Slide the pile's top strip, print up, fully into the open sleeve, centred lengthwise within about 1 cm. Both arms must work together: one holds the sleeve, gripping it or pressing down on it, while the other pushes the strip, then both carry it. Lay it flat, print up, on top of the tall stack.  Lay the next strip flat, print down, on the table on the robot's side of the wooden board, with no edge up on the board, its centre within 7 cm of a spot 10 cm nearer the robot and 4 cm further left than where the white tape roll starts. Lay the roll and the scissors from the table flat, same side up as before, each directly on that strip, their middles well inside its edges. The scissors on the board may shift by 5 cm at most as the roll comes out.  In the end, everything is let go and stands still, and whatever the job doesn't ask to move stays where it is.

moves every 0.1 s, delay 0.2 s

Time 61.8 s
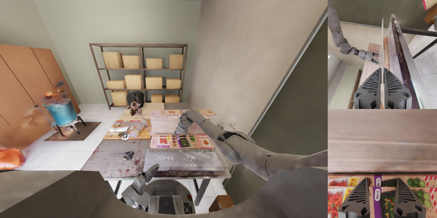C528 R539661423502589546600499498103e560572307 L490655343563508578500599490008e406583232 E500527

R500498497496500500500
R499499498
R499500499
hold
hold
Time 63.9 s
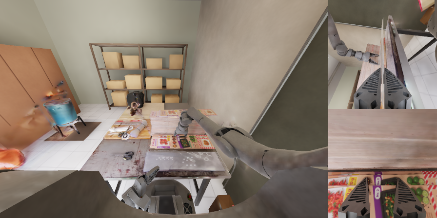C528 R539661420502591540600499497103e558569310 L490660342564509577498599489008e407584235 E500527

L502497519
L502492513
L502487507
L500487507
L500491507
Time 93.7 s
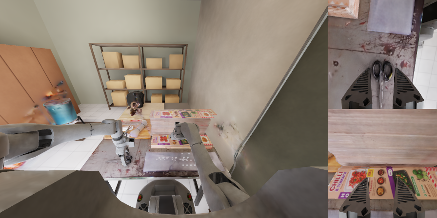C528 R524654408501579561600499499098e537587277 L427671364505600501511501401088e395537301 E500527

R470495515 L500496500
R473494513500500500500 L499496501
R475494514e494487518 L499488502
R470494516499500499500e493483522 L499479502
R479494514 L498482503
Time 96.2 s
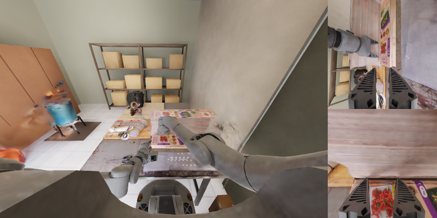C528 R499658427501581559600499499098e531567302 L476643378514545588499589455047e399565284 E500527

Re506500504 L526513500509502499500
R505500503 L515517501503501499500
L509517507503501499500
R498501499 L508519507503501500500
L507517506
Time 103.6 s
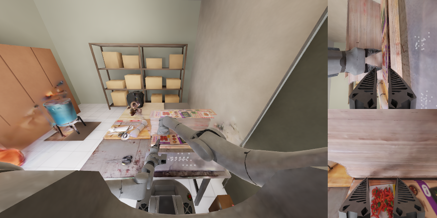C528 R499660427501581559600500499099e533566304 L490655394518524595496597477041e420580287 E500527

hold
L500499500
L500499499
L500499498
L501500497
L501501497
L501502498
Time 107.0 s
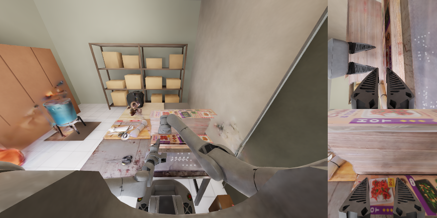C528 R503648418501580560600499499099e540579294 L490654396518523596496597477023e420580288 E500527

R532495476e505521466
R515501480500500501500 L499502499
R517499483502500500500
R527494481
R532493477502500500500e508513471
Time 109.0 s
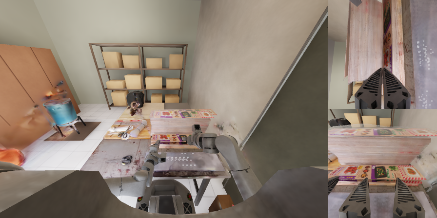C528 R552635387502569572600499498099e568597251 L490654397519523595498597477002e420580288 E500527

R537500482502501499500
R523501488
R520502488501500500500
R523499489e524491480
R522500488501500499500e523490480
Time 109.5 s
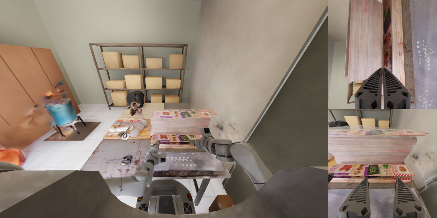C528 R564635381501567574600500498099e580595242 L490654397519523595498597477002e420580288 E500527

R517500490
R515501491
R510500495
R508500496501500500500
R508499497
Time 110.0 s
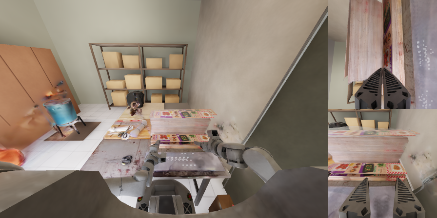C528 R573635377501566575600500498099e588591235 L490654397519523595498597477002e420580288 E500527

R509499496
R508499497
R507499497
R508499497501500500500
R507499497
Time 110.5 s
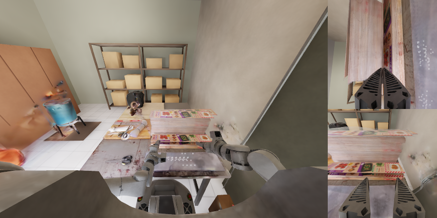C528 R576634375501565576600500499099e591590232 L490654397519523595498597477002e420580288 E500527

R505499498
R503499500
R502499501
R502499501
R502499500
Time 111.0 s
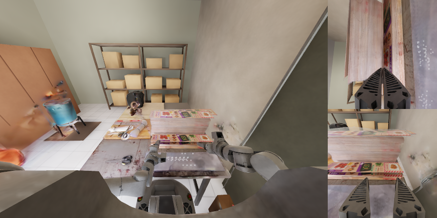C528 R577634374501565576600500499099e592589230 L490654397519523595498597477002e420580287 E500527

R502499500
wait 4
L500491494504499497498
L500482488509499494498
L499483483510499489498
L495484483509499486498
L492490487506499483498
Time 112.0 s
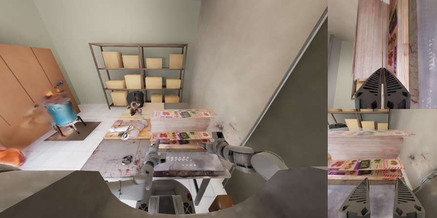C528 R578634374501565576600500499099e592589230 L489648395518513597505599486002e419582284 E500527

L489494492503499481498
L487494494502500481498e495507480
L487494495503500481498e497508479
L490500490502500481498
L491498492501500480498
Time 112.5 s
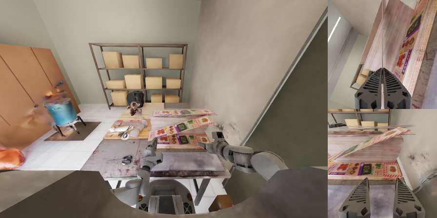C528 R578634374501565576600500499099e592589230 L484641392517498598533594496002e417584276 E500527

L489495496501500480498
L488495497501499480498e505508484
L488497497500499480498e508510481
L494504490499501480498
L493503492499501480498
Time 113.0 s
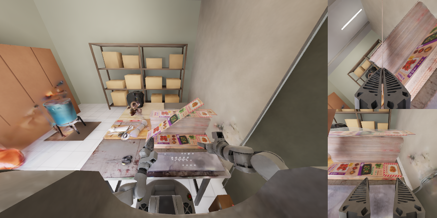C528 R578634374501565576600500499099e592589230 L475637390512487598566575502002e418587270 E500527

L489498497500500480498
L489497497500500480498e511508489
L489496498500500480498e513509486
L495502492499501480498
L493501494499500480498
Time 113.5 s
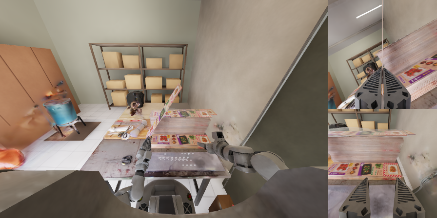C528 R578634374501565576600500499099e592589230 L468636389507483598588547502002e422590267 E500527

L491499497500500480498
L491498497500500480498
L491498499500500481498e514505496
L491499499500500481498e514505496
L493504495499500480498
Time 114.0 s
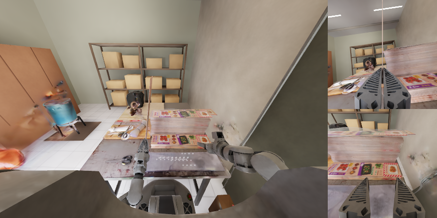C528 R578634374501565576600500499099e592589230 L462637386500482598599513503002e428592265 E500527

L494503496499500480498
L494504496499500480498
L494504496499501481498
L494504496499501481498
L493505497499500481498
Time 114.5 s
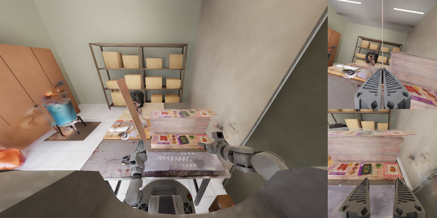C528 R578634374501565576600500499099e592589230 L454639385491486599597477505002e433594263 E500527

L493506497499500481498e502504481
L494506496499500481498e500503477
L496511494498500480498
L495509496498501480498
L493508497498501480498
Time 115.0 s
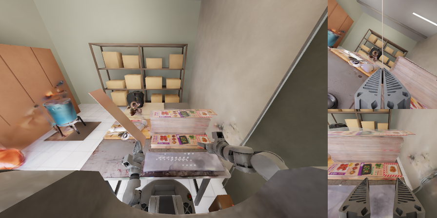C528 R578634374501565576600500499099e592589230 L447642384485491598583445508002e432595256 E500527

L493508497498500481498
L495508498497499481498
L496508499497499481498
L497509499496499481498
L498510499495498481498
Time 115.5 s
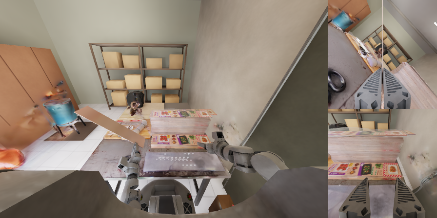C528 R578634374501565576600500499099e592589230 L442647382481501598558420512002e428595248 E500527

L498510500494498482498e496498482
L499510501494498482498e497498483
L501512499493497481498
L501511500493497481498
L501511502495498484498
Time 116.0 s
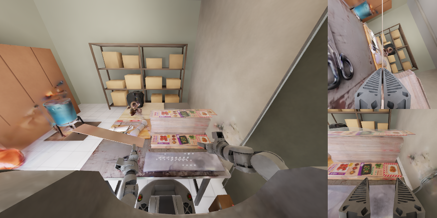C528 R578634374501565576600500499099e592589230 L438652382478517596528407523002e426594241 E500527

L501512502496498487498
L502508502497499492498
L504506502499500496498
L503507502499500497498
L503507503499500497498
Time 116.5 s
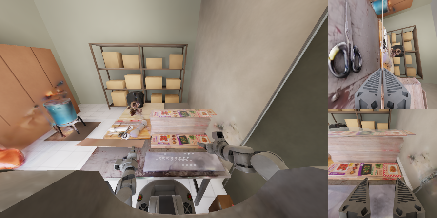C528 R578634374501565576600500499099e592589230 L436658383479530593505405532002e424593238 E500527

L503502505
L503502504
L503503504500500498498
L503503504
L503502505
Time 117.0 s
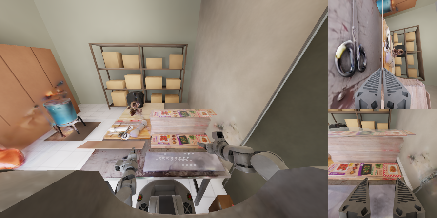C528 R578634374501565576600500499099e592589230 L436662383479533592502406534002e425593239 E500527

L503501505500500499498
L503498504
L503497503
L502497503
L502498503
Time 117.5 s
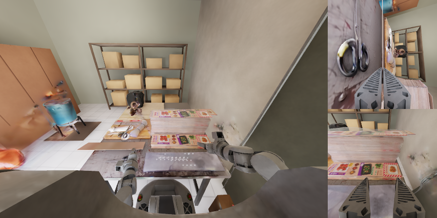C528 R578634374501565576600500499099e592589230 L437664383479534592501406535002e426594240 E500527

L502498503
L502498502
L501499501
hold
L501502502493501500519
L500505503486500500519
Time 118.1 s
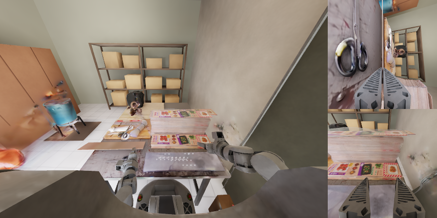C528 R578634374501565576600500499099e592589230 L437664384479534592500406534002e425594241 E500527

L499504503484500500521
L500504502485500500510
L499499495491500501507
L499494489497500501500
L499486485498500501500
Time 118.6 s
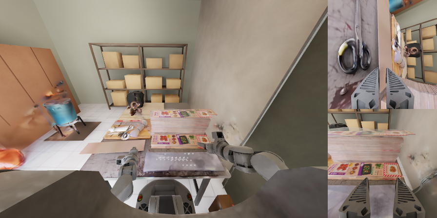C528 R578634374501565576600500499099e592589230 L437667384480554581499417555027e421592244 E500527

L500477484
L494476492498504507508
L488483498498507513508
L485491506499509516512e485493503
L486497511500510517509e488494506
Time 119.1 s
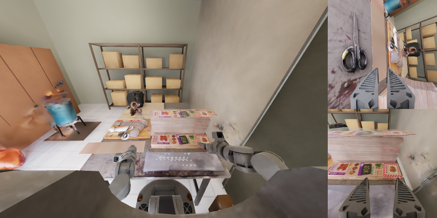C528 R578634374501565576600500499099e592589230 L436657379479556580506419558033e417590242 E500527

L485501512499510517513
L485501512499510517510
L484500513499510518513
L484500512500510518509
L484500513500510517512
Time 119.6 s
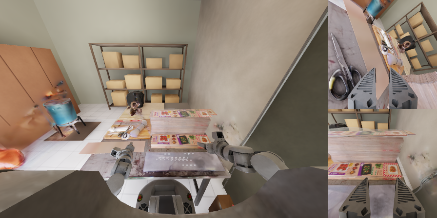C528 R578634374501565576600500499099e592589230 L428656385477550583539426555051e409586246 E500527

L485500513500510517509
L484499513500510518513
L484499513499510518509
L484499513499510518512
L485499514500510517509e492492508
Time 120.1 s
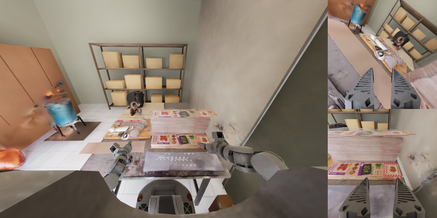C528 R578634374501565576600500499099e592589230 L420656391477544587568444547070e403581252 E500527

L485499513500510517513e493493508
L484500512500510517509
L484500512500510518512
L484500512499510517509
L490500508499506510506
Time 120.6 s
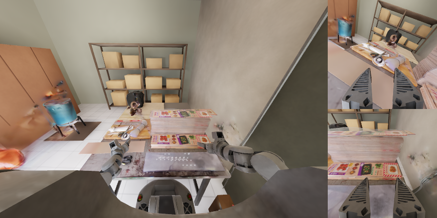C528 R578634374501565576600500499099e592589230 L413655397480538590589468533087e399577257 E500527

L491499507500505509510
L494501507500506510509
L492501507500506510505
L494500505500504507500
L495500504500503506507
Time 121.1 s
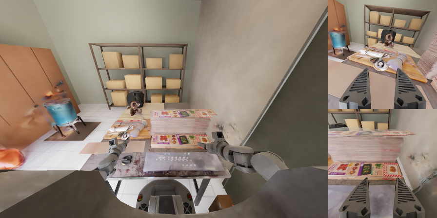C528 R578634374501565576600500499099e592589230 L407655401483535592596486523101e396574261 E500527

L496501504500504506507
L496501504499504506500
L495501504499504506500
L496501503500503506500
L498501501500502504500
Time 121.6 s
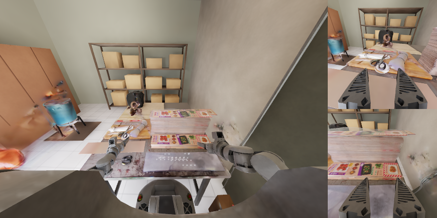C528 R578634374501565576600500499099e592589230 L404655404485534593598497517107e396572263 E500527

hold
hold
hold
hold
hold
hold
